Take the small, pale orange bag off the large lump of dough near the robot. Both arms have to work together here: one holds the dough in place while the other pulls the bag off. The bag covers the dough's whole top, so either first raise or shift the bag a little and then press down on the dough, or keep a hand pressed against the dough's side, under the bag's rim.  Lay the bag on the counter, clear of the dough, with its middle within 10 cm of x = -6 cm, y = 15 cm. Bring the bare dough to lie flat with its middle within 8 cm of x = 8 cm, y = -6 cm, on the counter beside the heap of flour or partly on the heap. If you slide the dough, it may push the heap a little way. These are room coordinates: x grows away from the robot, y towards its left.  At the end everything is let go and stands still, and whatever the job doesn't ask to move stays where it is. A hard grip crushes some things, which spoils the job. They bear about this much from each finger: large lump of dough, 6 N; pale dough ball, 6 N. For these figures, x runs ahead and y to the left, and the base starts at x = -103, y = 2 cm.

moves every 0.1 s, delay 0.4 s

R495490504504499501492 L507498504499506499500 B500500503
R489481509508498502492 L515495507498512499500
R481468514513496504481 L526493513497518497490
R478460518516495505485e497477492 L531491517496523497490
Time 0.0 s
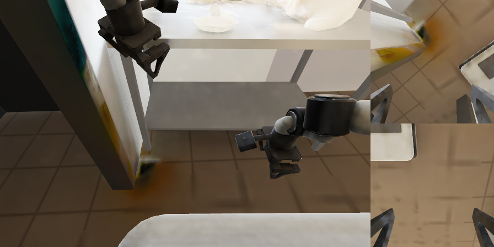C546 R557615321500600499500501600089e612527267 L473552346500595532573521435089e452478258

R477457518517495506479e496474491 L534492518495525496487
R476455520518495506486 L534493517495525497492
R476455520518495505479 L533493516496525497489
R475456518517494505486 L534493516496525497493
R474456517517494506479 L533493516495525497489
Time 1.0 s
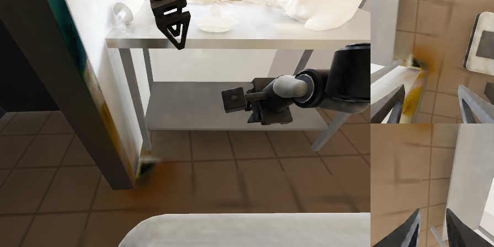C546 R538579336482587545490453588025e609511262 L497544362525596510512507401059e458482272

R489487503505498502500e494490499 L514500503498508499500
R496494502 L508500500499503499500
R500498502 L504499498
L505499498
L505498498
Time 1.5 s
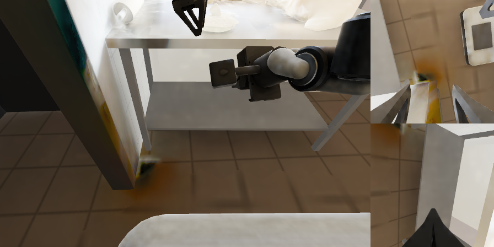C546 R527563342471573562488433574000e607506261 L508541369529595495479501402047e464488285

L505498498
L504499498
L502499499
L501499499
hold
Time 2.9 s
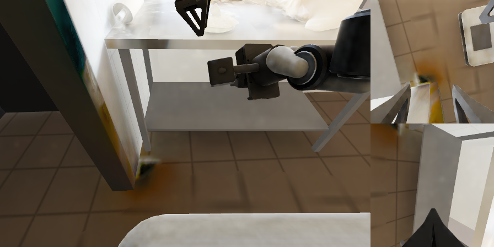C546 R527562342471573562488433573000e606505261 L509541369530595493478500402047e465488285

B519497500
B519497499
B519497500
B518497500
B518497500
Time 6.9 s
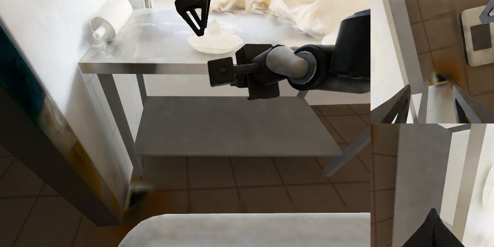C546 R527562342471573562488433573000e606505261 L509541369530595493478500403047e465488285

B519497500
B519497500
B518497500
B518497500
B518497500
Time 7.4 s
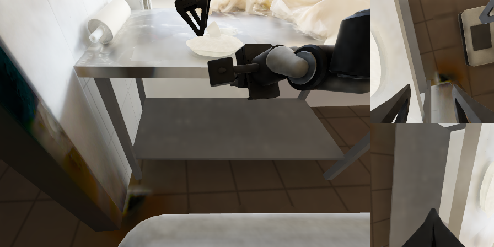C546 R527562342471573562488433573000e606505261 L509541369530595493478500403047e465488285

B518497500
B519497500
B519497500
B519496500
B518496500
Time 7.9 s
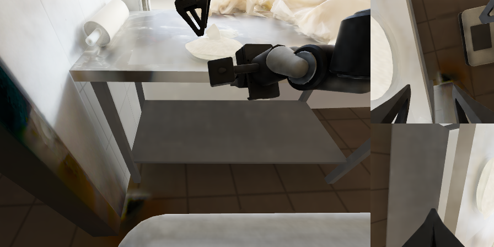C546 R527562342471573562488433573000e606505261 L509541369530595493478500403047e465488286

B518496500
B518497500
B518497500
B519497500
B519497500
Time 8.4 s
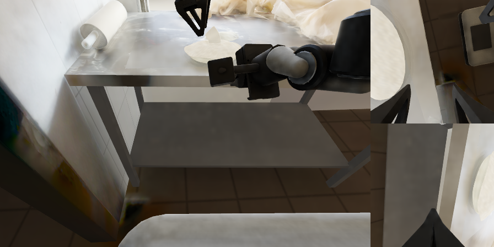C546 R527562342471573562488433573000e606505261 L509541369530595493478500403047e465488286

B519497500
B518497500
B518497500
B518497500
B518497500
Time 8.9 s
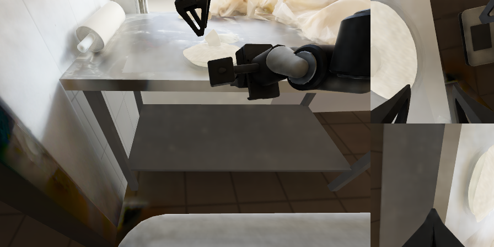C546 R527562342471573562488433573000e606505261 L509541369530595493478500403047e465488285

B519497500
B519497500
B519497500
B519496500
B518496500
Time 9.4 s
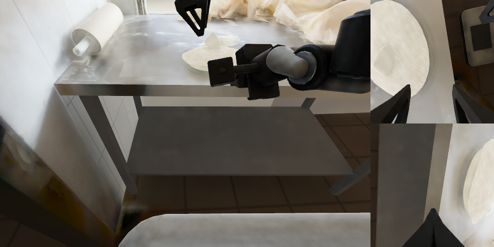C546 R527562342471573562488433573000e606505261 L509541369530595493478500403047e465488286

B518496500
B518497500
B518497500
B519497500
B519497500
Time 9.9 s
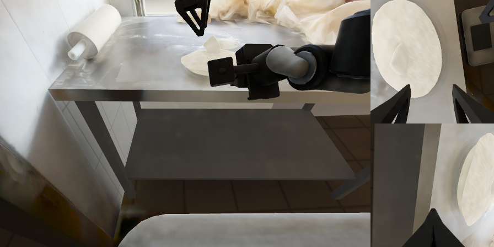C546 R527562342471573562488433573000e606505261 L509541369530595493478500403047e465488286

B519497500
B518497500
B513497500
B508498500
hold
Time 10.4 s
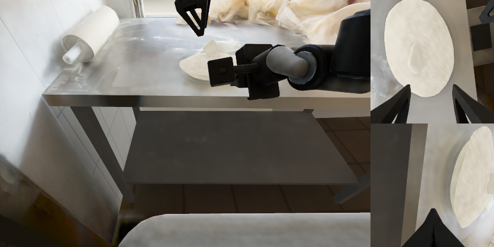C546 R527562342471573562488433573000e606505261 L509541369530595493478500403047e465488285

hold
hold
hold
R499503503 L509507500
R498506505502501500500 L517515500
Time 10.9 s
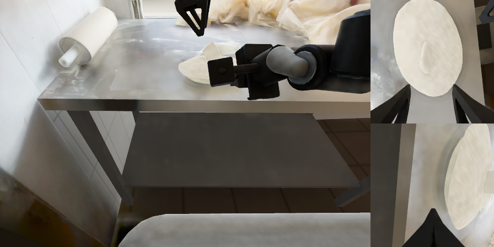C546 R527562342471573562488433573000e606505261 L509541369530595493478500403047e465488286

R498509507503501501500 L520522499500499501500
R498511506503501501500e493496507 L517527498
R499510508503502500500e491493507 L512529499500498500500
R495503507503500500500 L509530499
R493500508504499501500 L505519498
R497506509503501501500 L502508499
R496506509503501501500e492498511 L500502501500499500460
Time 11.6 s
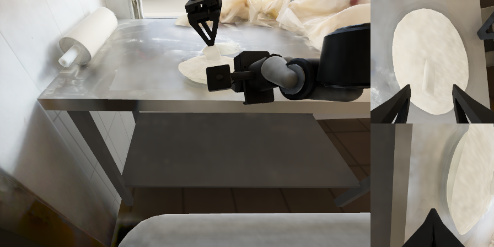C546 R527567345472570565491430571000e605506265 L516548368530595494478501402047e467490287

R496505509e491496510 L500502501500499501460
R495501510503501500500 L500502501500499501468
R493497511504501501500 L500502500500499500487
R495500509 L499498502500499500487
R498502509 L498495505500499500487
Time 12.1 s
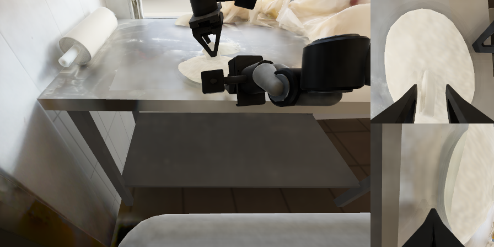C546 R525569349472567569492427568000e602506269 L518555368530595493479500402023e467491289

R499501506e493494503 L498495504
R498501505e493493502 L498495503
R497498505 L499494502
R495496506 L500494503
R497498504 L500496502
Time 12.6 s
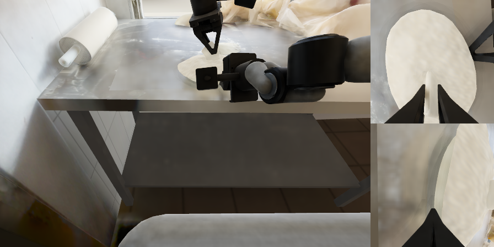C546 R523569354472564572494424565000e600507274 L518554369530595494480500402013e468491289

R497497506 L500498500
R496497507
R496496508
R496496505
R497496503
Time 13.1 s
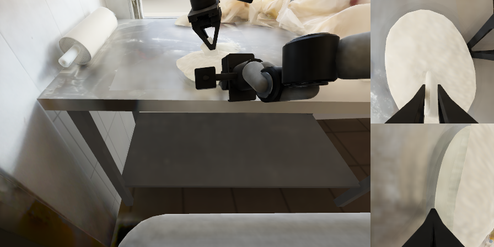C546 R522570355473565571493425566000e598506275 L517552370530595495481500402013e469491289

R497496502
R498497502
R498497502
R498497501
R498498501
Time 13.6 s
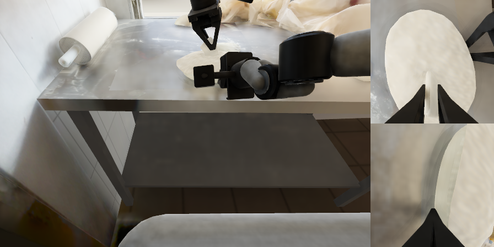C546 R522570357473565571494425566000e597506276 L517552370530595494480500402013e469492289

R499498501
hold
hold
hold
L494489501500498500490
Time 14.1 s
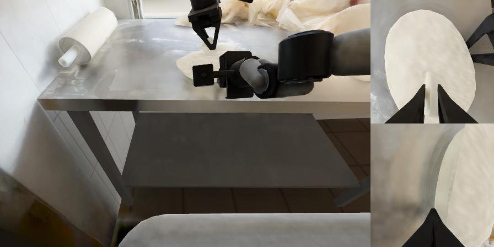C546 R521570357472564571494425566000e597506277 L517552370530595494480500402013e468491289

L488479502500496500490
L468479504501494500490
L449482507502491500490
L438491508501489500490
L438498507500490500490
L441501506499491500490
L440502506499491500490
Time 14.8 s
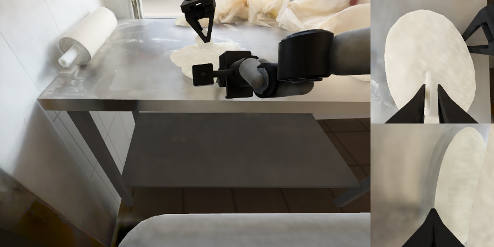C546 R521570357472564571494425566000e597506277 L510546371530595495485500401013e466490287

L437503507500490500490
L437503506500490500490
L440510506500490500490
L443518505500491500490
L462530503499492500490
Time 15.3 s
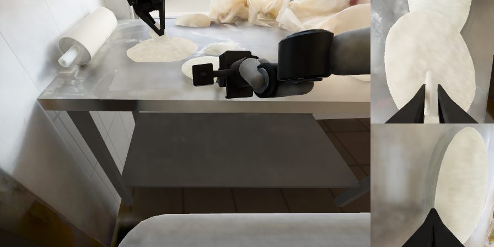C546 R521569357472564571494425566000e597506277 L481545375531595501501501400013e455490284

L479536502499493501490
L492529501500495500490
L498522500500497499490
L497513500501497500490
L496508500501497500490
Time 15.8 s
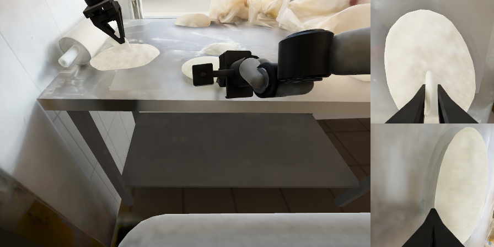C546 R521569358472564571494425565000e597506277 L455552377530595505515500401013e448494284

L498505500500498500514
L498504500500498500510
L498502500500499500532
L499501500500499500525
L499501500500499500513
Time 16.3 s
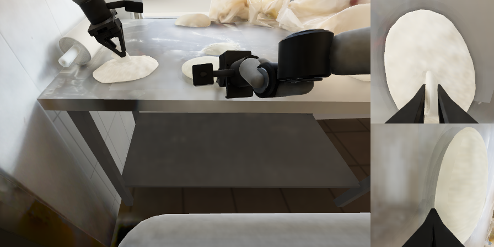C546 R521569358472564571494425565000e597506277 L455560378530595506518501402014e446496285

hold
hold
hold
R499501503 L496491499
R498500507 L493481499
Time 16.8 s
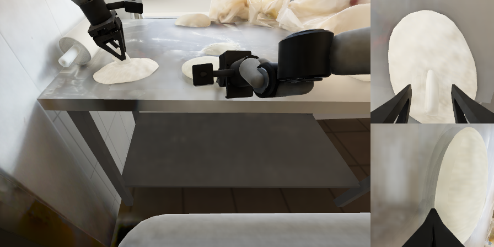C546 R521569358472564571494425565000e597506277 L455561378530595506519500402045e446496285

R496500512 L490467494
R493500514 L488455490
R491500516 L493457477
R490500518 L498465467
R489499520 L502476468
R489500519 L501482476
R489500519 L500491487
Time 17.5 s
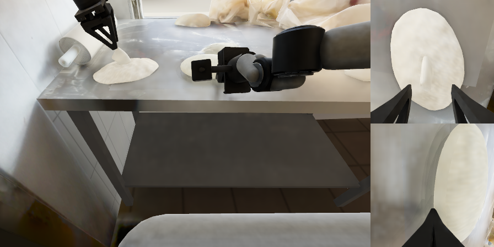C546 R521570363473565571494425566000e595507280 L451550374530595506520499402045e446493281

R489500519 L500496496
R489500519
R489500519
R489500519
R489500519
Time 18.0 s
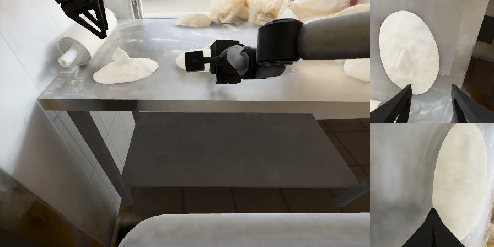C546 R518570373473565571494425566000e591509286 L452540363529595507520501402045e443486269

R489501518
R489500518
R488500518
R488501518
R487501518
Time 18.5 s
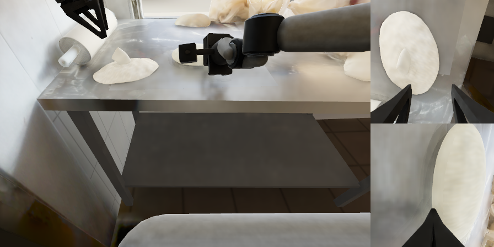C546 R514569383473565571494425566000e586512292 L452540363530595507520501402045e443486269

R488501518
R489501515
R489502511
R494503500
R498504490
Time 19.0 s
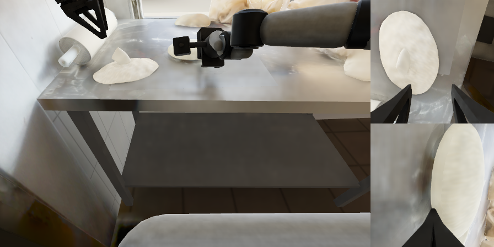C546 R510569393473564572494425565000e580515297 L452540363530595507520501402045e443486269

R505493476
R512481468
R516464471500500500518e524479476
R516457475500501500518e521478475
R511464481500501499540
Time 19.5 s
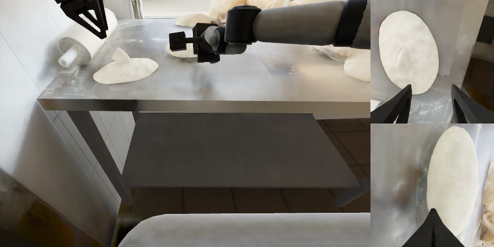C546 R508567394472564572494424565000e578515298 L452540363530595507520501402045e443486269

R507475486499500499530
R503491492498500500517
R500502494
R499506496
R499506496
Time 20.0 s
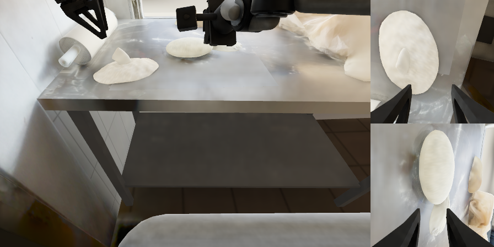C546 R513549383472562573493423563036e587505287 L452540363530595507520501402045e443486269

R499507496
R499507496
R499505497
R500504498
R500503499
hold
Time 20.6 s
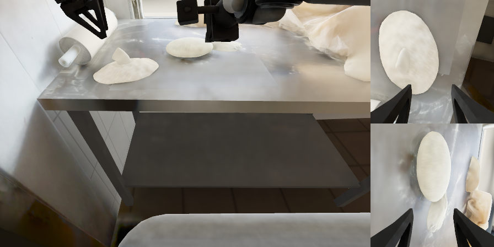C546 R513546382471563573493423564045e587503286 L452540363530595507520501402045e443486269

hold
hold
hold
hold
hold
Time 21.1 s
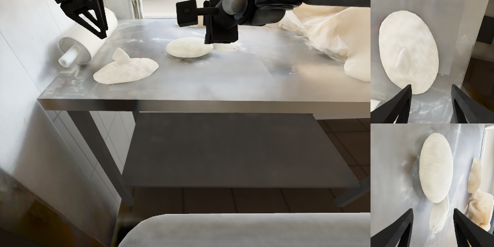C546 R513547381471563572493424564045e588504286 L452540363530595507520501402045e443486269

hold
hold
hold
hold
hold
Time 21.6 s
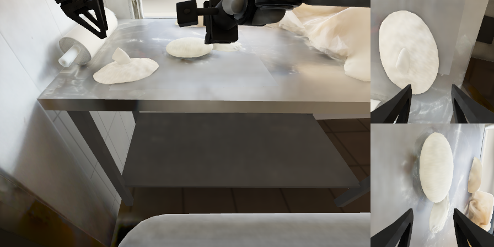C546 R513547381471563572493424564045e588504286 L452540363530595507520501402045e443486269

hold
hold
hold
hold
hold
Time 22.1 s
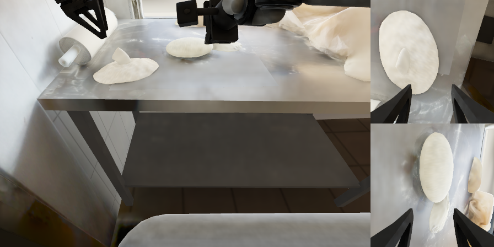C546 R513547381471563572493424564045e588504286 L452540363530595507520501402045e443486269

done
